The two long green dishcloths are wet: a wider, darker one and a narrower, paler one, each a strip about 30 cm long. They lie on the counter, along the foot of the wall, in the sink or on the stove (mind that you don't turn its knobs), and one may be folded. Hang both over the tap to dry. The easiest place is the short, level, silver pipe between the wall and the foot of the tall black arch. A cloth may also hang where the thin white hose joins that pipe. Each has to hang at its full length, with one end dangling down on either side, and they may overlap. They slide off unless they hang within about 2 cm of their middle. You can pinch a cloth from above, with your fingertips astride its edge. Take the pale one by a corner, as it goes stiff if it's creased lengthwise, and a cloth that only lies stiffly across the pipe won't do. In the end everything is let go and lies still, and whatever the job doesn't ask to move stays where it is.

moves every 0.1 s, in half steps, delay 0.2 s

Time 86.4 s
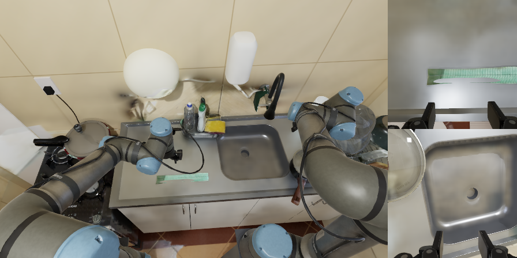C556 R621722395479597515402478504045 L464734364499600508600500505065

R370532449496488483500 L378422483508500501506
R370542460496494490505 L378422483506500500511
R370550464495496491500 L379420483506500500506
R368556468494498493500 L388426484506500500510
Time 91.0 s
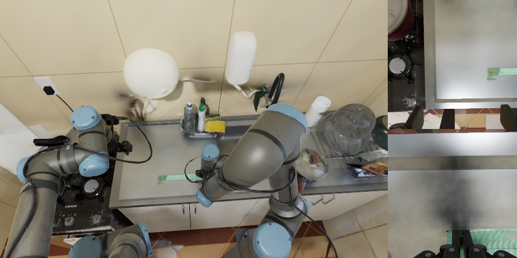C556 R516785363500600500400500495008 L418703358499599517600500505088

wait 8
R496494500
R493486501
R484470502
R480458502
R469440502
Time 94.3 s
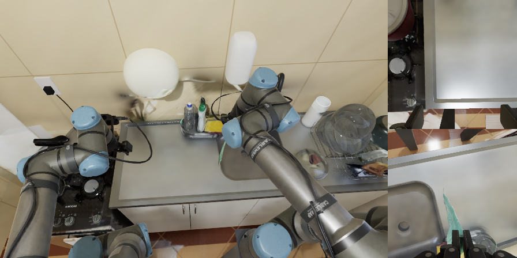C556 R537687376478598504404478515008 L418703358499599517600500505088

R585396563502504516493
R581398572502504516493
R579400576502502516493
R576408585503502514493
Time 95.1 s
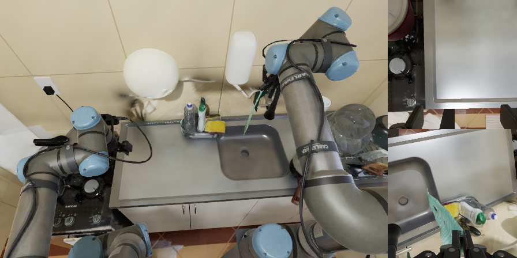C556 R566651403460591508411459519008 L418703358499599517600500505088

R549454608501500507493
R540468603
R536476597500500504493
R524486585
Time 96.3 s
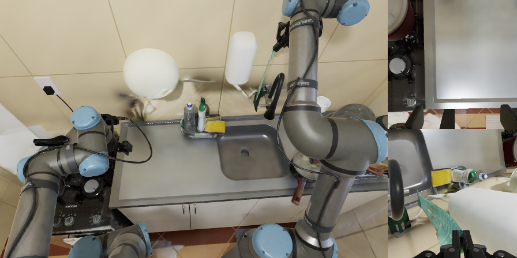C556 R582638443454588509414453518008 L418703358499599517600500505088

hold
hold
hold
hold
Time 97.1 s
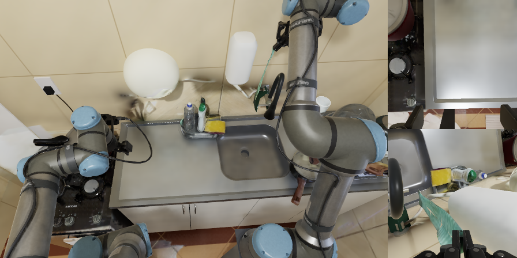C556 R582638444454588509414453518008 L418703358499599517600500505088

hold
hold
hold
hold
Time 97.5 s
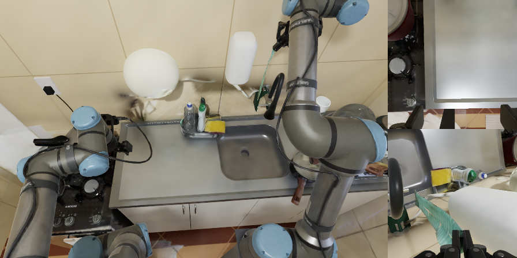C556 R582638444454588509414453518008 L418703358499599517600500505088

hold
hold
hold
hold
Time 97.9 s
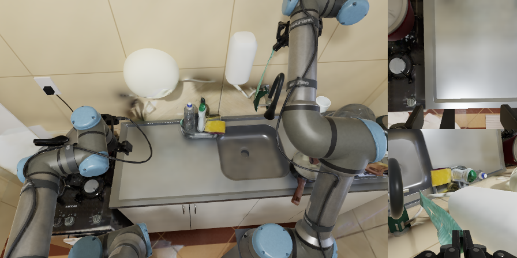C556 R582638444454588509414453518008 L418703358499599517600500505088

hold
hold
hold
hold
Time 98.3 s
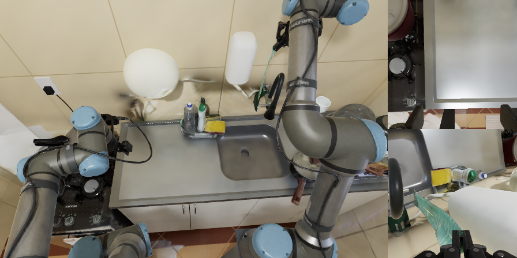C556 R582638444454588509414453518008 L418703358499599517600500505088

hold
hold
hold
hold
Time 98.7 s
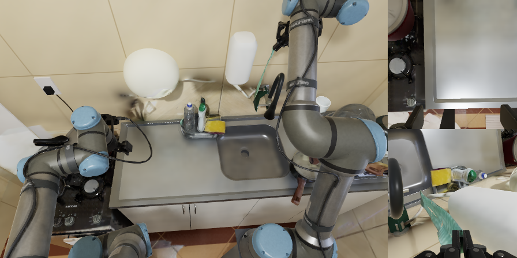C556 R582638444454588509414453518008 L418703358499599517600500505088

hold
hold
hold
hold
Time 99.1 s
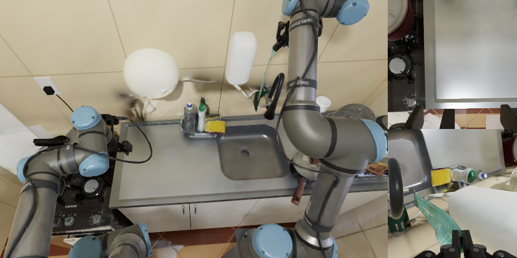C556 R582638444454588509414453518008 L418703358499599517600500505088

hold
hold
hold
hold
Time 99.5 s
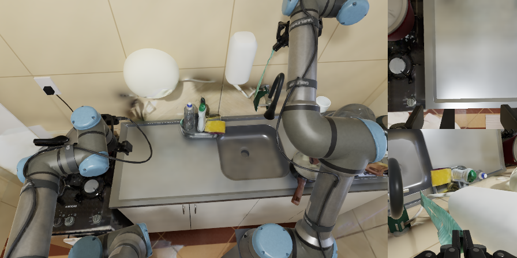C556 R582638444454588509414453518008 L418703358499599517600500505088

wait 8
R501510503
R504522506
R507548514
R510562519
R517580528502496505493
R521584532503492508493
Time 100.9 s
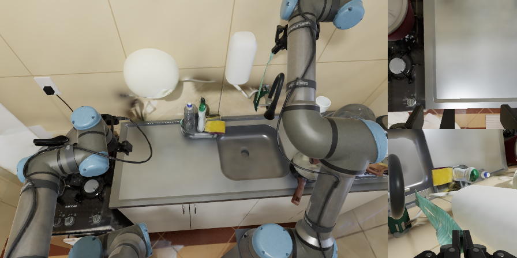C556 R582645446454588509414453519008 L418703358499599517600500505088

R525588534504488512493
R526590532502488512493
R525586523501492509493
R522584515500494504493
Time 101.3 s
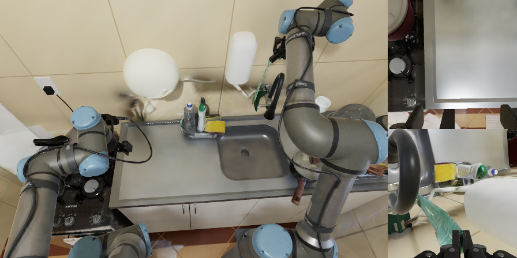C556 R586660452449586508415448513008 L418703358499599517600500505088

R529574508
R541566506
R569546505
R587534503
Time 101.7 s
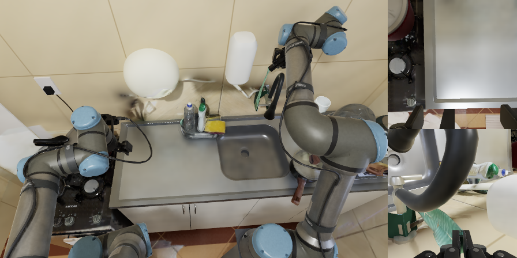C556 R591675454446584506417446510008 L418703358499599517600500505088

R604526504
R606530504
R604544505
R597556505
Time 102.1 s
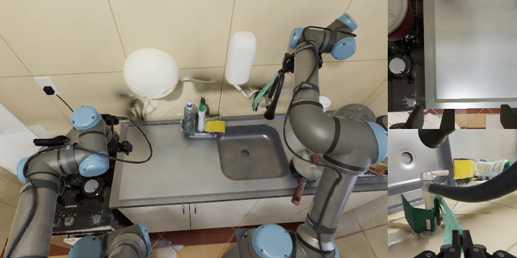C556 R606682455446584506417445510008 L418703358499599517600500505088

R585574504501500503493
R575584502502500505493
R557596504503500510493
R545604501502498512493
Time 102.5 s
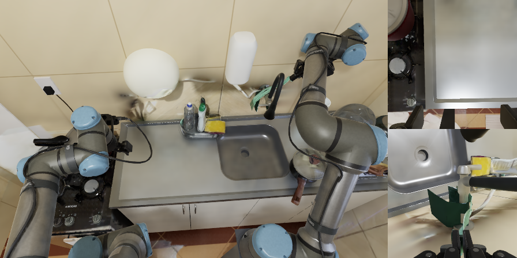C556 R623693456445583506417445510007 L418703358499599517600500505088

R525608502500498515493
R512610498502496516493
R490610498502498516493
R477608497503498514493
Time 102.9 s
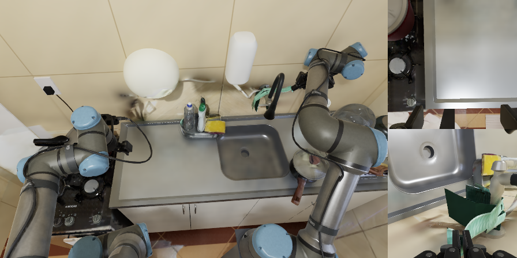C556 R630712457439579506422438508007 L418703358499599517600500505088

R462598498500498511493
R453588498501498509493
R460560499
R471540497
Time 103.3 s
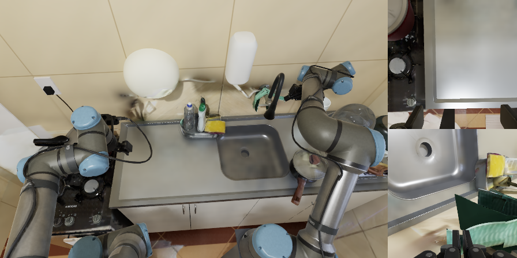C556 R625731456432573506427432507007 L418703358499599517600500505088

R487512499
R494502500
R499492502
R499494502
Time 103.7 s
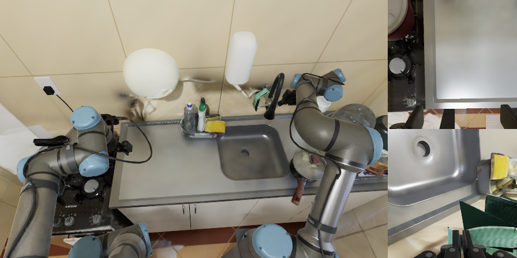C556 R620738456431572506428431507007 L418703358499599517600500505088

R501494503
R502494501
R502494501
hold
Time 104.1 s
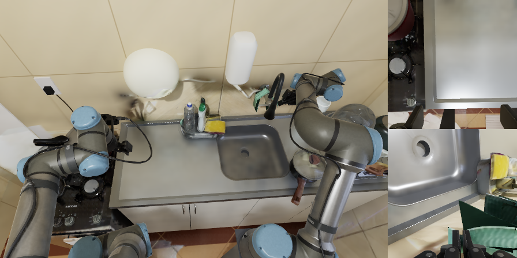C556 R620738456431572506428431507007 L418703358499599517600500505088

hold
hold
hold
hold
hold
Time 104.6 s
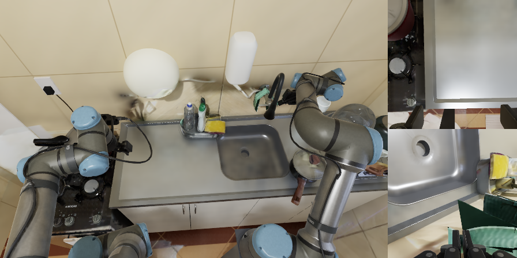C556 R620738456431572506428431506007 L418703358499599517600500505088

hold
hold
hold
hold
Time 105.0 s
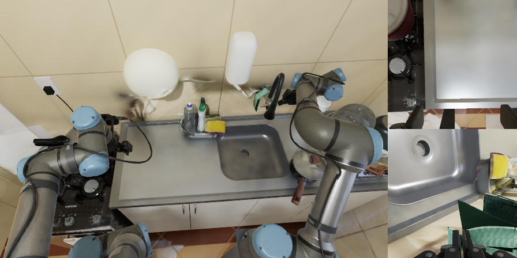C556 R620738456431572506428431506007 L418703358499599517600500505088

R500500500500500500534
R500500500500500500534
R500500500500500500534
R500500500500500500523
R500500500500500500510
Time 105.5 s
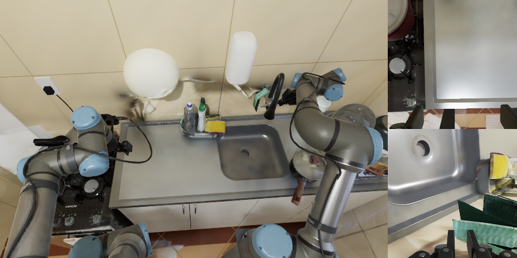C556 R620738456431572506428431506024 L418703358499599517600500505088

hold
hold
hold
hold
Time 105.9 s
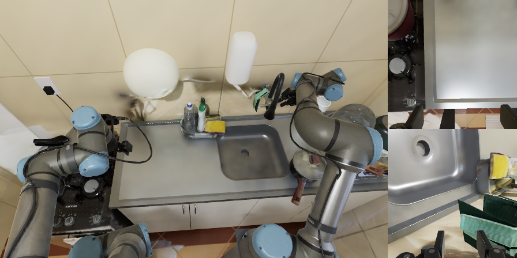C556 R620738456431572506428431506041 L418703358499599517600500505088

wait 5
R511492494
R523482490
R544464466500500496500
R554454446501500492500
R548454409503502482512
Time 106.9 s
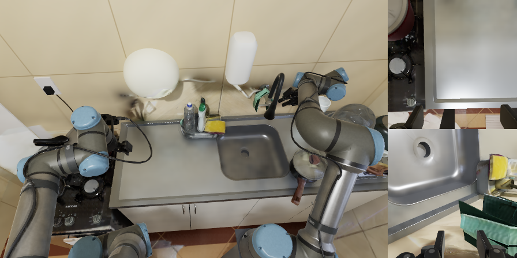C556 R623735454431572506428431506041 L418703358499599517600500505088

R533460388503504476512
R514466365505506467523
R510468359504504463513
R505472355505504461523
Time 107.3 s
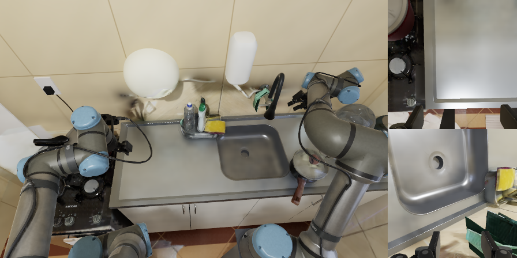C556 R631727438440580509420440506052 L418703358499599517600500505088

R506470358505504461513
R502474367505506465521
R501476375505506467510
R500484409503504477512
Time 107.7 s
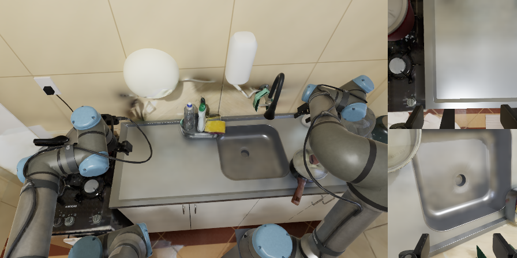C556 R632721412461591513408460507075 L418703358499599517600500505088

R500488437502502484500
R500496474500500494500
R498500488
hold
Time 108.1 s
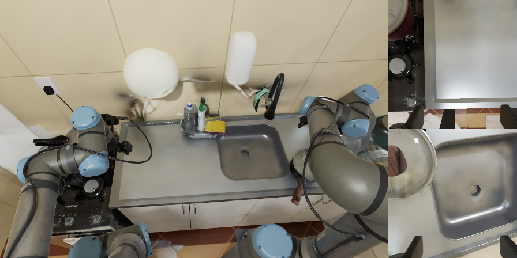C556 R633718396475595516404473508088 L418703358499599517600500505088

R500504500
R500504500
hold
hold
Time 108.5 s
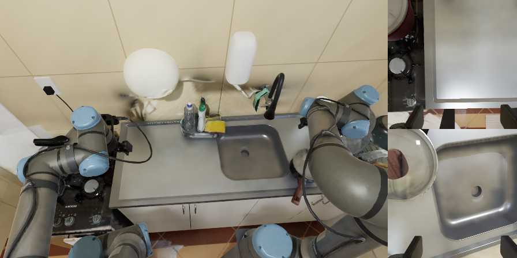C556 R632718396475596516404474508088 L418703358499599517600500505088

hold
hold
hold
hold
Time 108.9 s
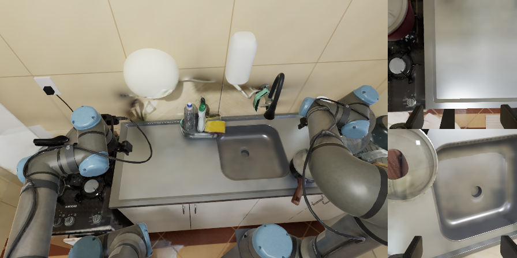C556 R632718396475596516404474508088 L418703358499599517600500505088

hold
hold
hold
hold
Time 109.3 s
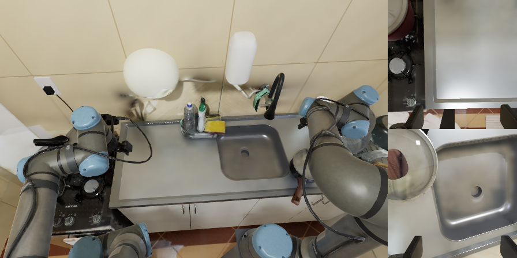C556 R632718396475596516404474508088 L418703358499599517600500505088

hold
hold
hold
hold
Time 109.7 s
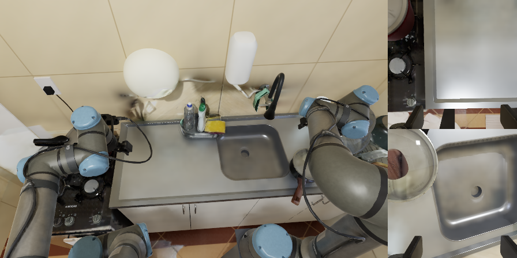C556 R632718396475596516404474508088 L418703358499599517600500505088

done
